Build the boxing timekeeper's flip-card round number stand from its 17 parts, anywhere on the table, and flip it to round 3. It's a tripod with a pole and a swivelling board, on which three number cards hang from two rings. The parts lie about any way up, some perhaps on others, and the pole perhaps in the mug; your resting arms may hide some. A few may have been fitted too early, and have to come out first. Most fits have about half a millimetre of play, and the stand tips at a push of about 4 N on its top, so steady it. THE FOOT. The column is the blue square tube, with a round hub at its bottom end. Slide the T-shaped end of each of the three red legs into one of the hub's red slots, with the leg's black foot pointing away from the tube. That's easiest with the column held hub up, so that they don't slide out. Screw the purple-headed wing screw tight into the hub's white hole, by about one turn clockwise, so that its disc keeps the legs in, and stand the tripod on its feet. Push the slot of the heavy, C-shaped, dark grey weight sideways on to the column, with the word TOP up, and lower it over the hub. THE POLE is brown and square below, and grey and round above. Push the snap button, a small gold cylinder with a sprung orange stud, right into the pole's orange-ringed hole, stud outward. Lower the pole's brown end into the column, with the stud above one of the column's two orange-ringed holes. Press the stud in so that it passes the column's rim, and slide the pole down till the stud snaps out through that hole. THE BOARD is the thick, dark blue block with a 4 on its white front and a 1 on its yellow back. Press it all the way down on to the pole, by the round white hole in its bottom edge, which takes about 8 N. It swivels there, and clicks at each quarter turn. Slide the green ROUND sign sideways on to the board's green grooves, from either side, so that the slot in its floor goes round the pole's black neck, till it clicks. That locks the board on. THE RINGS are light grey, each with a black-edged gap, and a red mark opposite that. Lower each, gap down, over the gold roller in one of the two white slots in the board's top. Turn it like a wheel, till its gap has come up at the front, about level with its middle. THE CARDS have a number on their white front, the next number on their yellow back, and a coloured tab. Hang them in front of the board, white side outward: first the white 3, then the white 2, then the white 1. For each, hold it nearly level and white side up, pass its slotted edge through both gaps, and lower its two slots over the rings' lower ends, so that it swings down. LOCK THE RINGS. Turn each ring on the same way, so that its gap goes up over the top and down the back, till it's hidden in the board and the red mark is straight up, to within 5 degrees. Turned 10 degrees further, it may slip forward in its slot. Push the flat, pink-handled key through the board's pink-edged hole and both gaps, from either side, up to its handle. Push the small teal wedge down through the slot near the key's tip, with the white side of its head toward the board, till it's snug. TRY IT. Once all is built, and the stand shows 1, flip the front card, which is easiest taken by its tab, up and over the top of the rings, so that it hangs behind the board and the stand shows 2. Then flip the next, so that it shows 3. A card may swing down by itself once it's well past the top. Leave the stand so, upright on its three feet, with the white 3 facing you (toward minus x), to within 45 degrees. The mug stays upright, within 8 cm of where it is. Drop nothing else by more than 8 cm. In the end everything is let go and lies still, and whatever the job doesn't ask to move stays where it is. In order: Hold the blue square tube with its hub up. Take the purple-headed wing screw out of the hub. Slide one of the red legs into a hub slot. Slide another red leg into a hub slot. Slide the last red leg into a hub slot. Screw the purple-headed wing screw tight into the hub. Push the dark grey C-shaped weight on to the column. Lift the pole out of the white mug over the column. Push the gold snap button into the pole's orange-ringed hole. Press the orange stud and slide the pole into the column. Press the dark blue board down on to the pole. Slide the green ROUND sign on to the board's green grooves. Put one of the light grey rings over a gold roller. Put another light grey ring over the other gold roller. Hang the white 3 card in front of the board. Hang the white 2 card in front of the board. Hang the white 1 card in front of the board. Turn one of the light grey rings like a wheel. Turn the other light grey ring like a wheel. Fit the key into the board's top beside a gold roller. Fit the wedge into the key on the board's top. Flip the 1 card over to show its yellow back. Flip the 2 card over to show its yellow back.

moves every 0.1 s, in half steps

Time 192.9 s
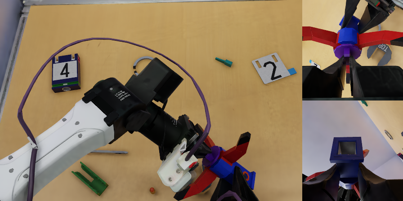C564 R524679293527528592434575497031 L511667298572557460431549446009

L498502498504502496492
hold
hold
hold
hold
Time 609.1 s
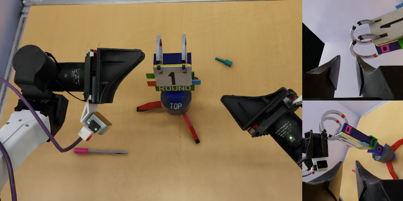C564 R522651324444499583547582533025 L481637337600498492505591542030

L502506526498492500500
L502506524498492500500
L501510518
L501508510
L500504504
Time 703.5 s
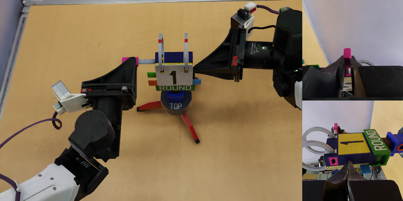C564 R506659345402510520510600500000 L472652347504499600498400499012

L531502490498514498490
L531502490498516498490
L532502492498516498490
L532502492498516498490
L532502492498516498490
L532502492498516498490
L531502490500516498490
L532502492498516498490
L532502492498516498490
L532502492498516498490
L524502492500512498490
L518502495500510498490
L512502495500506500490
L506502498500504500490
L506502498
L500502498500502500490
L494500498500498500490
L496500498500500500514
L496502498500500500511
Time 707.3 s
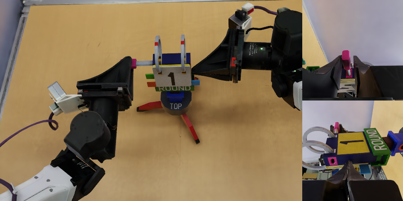C564 R505659344402510519510600499000 L469652347503498600498400498022

L486502499498506500500
L496508498498506502500
L494510500
L490508501
L490502501498502500500
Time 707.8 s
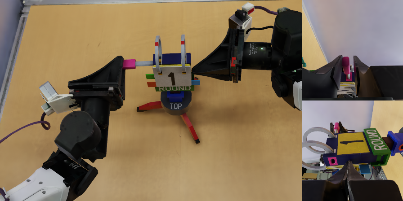C564 R505659344402510519510600499000 L465652347503498600498400498022

L490502501
L496504500
L500508500496504500477
L506508500498504500477
L506504500498504500486
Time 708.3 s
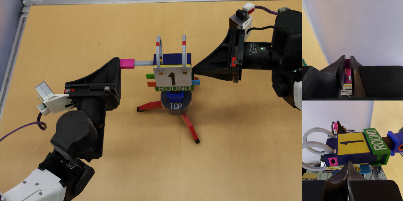C564 R506659344402510519510600499000 L464652347503499600499400499011

L506502500500504500489
L506502500500504500489
L506502500500502500489
L504502500
L504502500
L504502500
L504502500
L504502500
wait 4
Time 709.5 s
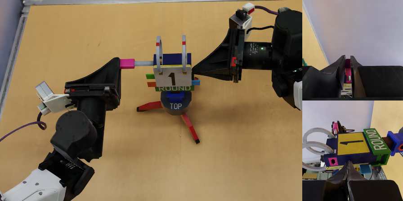C564 R506659344402510519510600499000 L464652347503499600498400499011

L506504500
L510506497500502500490
L512506497
L512506497
L516506497498502500490
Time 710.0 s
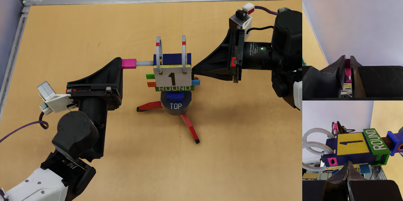C564 R506659344402510519510600499000 L465652347504498600498400498011

L516506497
L518506497
L520504497498504502490
L522504497
L524504496496504502490
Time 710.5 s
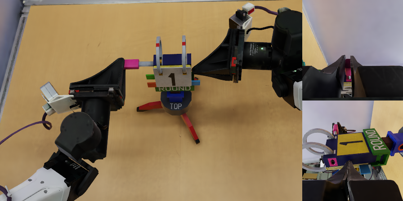C564 R506659344402510519510600499000 L466652347504497600497400497011

L522504497496504502490
L520504499496504504490
L520504499496506504490
L520504499496506504490
L518502499496506504490
L518504499496506504490
L518504499496504504490
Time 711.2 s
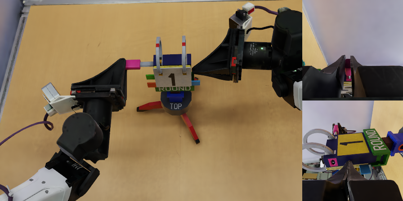C564 R506659345402510519510600499000 L467652347504498600497400498011

L516502499496504504490
L510502499
L502504500
L498504500
L498504500
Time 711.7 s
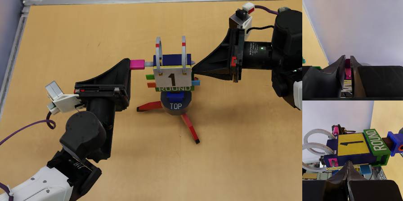C564 R506659345402510519510600500000 L469652346506499600498400499011

L498504500
L498504500
hold
L498504500
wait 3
L504502502
L510500501500498500490
L518502501
L524502500
L524502500500500500490
L520502501
L520504501
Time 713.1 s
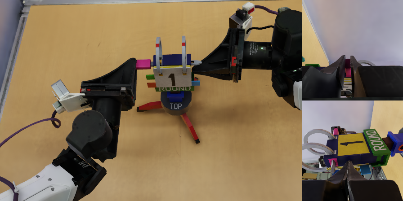C564 R506659345402510519510600500000 L473652346507499600498400499011

L516502501
L518504499500502500490
L516504497
L514504497
L514504497
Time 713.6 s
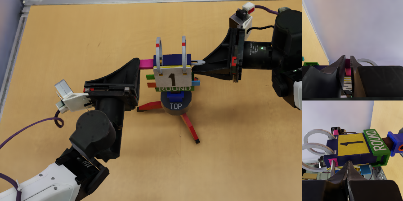C564 R506659345402510519510600500000 L474652346507499600499400499011

L514504497
L514504497
L514504497
L512504499
L512504499
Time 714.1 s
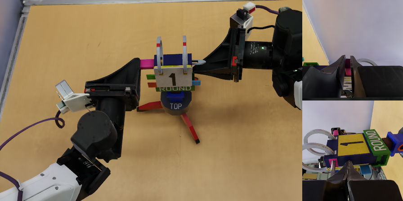C564 R506659345402510519510600500000 L474652346506499600499400499011

L510504497
L510504497
L510504497
L510504497498506500490
L510504497498506500490
L508504497498506500490
L508504497498506500490
L508504497498506500490
L508504497
L508504497
L506502500500502500490
L502500500500500500490
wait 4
R524502494500498500500
R545506491500496500500
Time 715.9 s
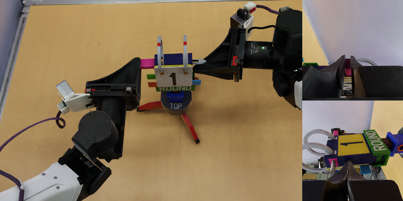C564 R507659345402510519510600500000 L475652346506498600499400498011

R565512490496496498540
R579518489490500497540
R588530498466514494533
R590538504443524492500
R581542515423538487500
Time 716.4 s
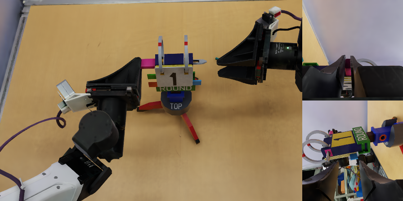C564 R521664348404515525512598484039 L475652346506498600499400498011

R570544527411548482500
R557546536406556478500
R547542541404560476500
R543546541404562474500
R541556539402564471500
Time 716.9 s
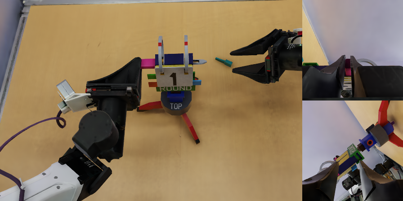C564 R530671356419543538511576436039 L475652346506498600499400498011

R541566539402566467500
R539582537399568465500
R540598529397570459500
R533604520397570457500
R530602522407566452500
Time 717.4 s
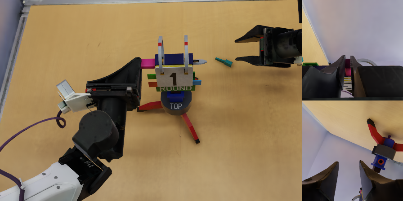C564 R535681368446577535493537407039 L475652346506498600499400498011

R528602524412564450500
R518600529433552458500
R508600528448540465500
R504590504462526478500
R502572496475514488500
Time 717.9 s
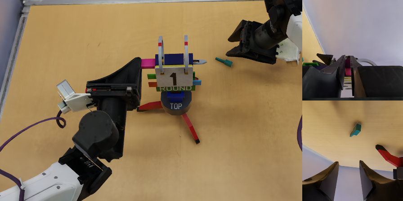C564 R533697378468592521477514404039 L475652346506498600498400498011

R507546481483510493500
R509524483488506495500
R509520483490506495500
R507514483490506497500
R507514483490506497500
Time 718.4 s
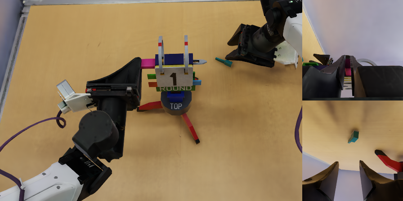C564 R533699378469593520475512404039 L475652346506498600498400498011

R507514483490506497500
R507512485490504497500
R505508486492502497500
R503506488494502498500
R502504494
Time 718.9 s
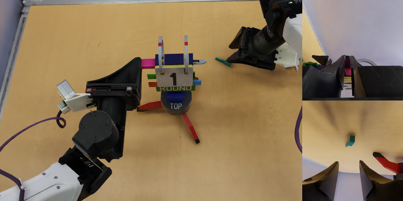C564 R534701376471594517473509404039 L475652346506498600498400498011

R500502496
hold
hold
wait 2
R494516506500498500492
R489530511500498502492
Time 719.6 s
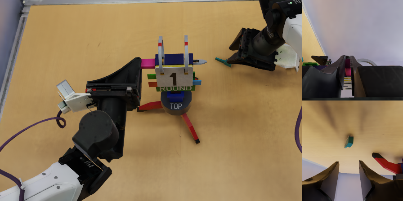C564 R534702376471594516473508404035 L475652346506498600498400498011

R489536513500498502494
R489542515
R489540517
R491534517
R493528515
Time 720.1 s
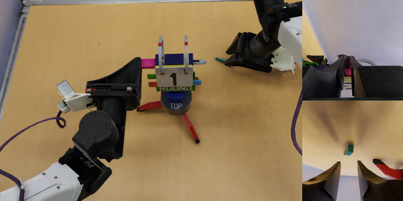C564 R533706377471594515474507404032 L475652346506498600498400498011

R493530509
R494532506
R494536504500500500500
R494534504
R494528506500500502500
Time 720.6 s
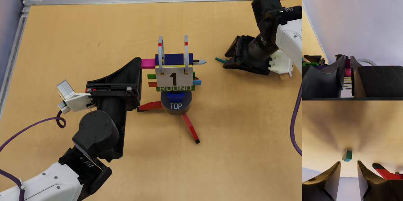C564 R532710376471595515474507404032 L475652346506498600498400498011

R496524506
R497518508
R497516508
R499514508
R497512508
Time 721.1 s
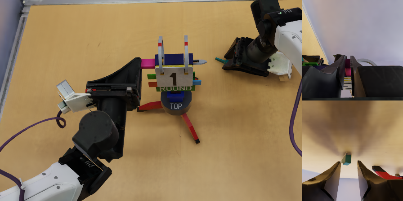C564 R532711376471595514474507404032 L475652346506498600498400498011

R499510508
R498508506
R500500504
R500496504
R500496504
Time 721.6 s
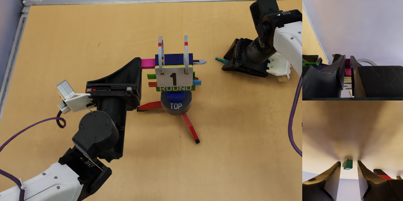C564 R532713377471595515474507404032 L475652346506498600498400498011

R500496502
R500496502
R500496502
R500496502
R500496500
hold
R500496500
R500496502500500500467
R500496500500500500467
R500498500500500500479
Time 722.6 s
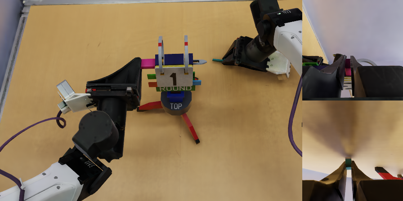C564 R532712378470594516474508404010 L475652346506498600498400498011

R502506494498500498491
R502506494498500498491
R502506494498500498491
R502506494
R502506494
R502506494
R502504494
hold
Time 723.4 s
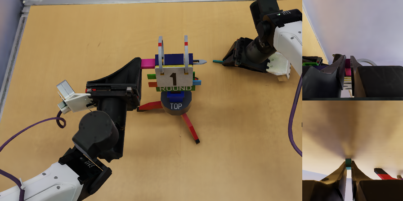C564 R532713377470594515474507404009 L475652346506498600498400498011

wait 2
R501480488496498500491
R501462478492496499491
R500428476498482502491
R498394476506468506491
R493354480529440512491
R486330477545418519491
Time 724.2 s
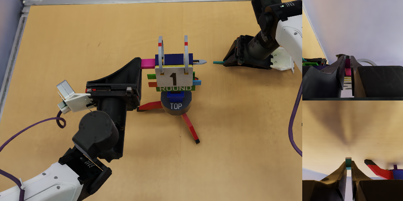C564 R531705373469594510489506401009 L475652346506498600498400498011

R486326467556404522491
R490320469566400526491
R492330466572400525491
R490340465574400525491
R485352463578402523491
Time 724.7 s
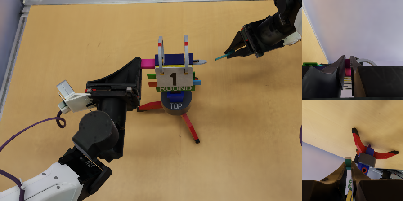C564 R530684367451586514538536415009 L475652346506498600498400498011

R485356463580404523491
R485360461584406522491
R487356463588408522491
R485358463594410524491
R481360461596410524491
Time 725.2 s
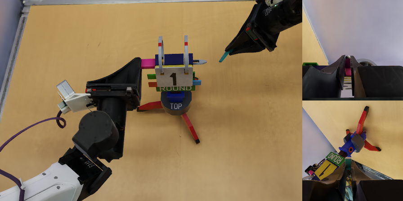C564 R527669361435574515566566463010 L475652346506498600498400498011

R479364461600414523491
R479366463604416523491
R477372461606418523491
R477374461608420525491
R475380464610424525491
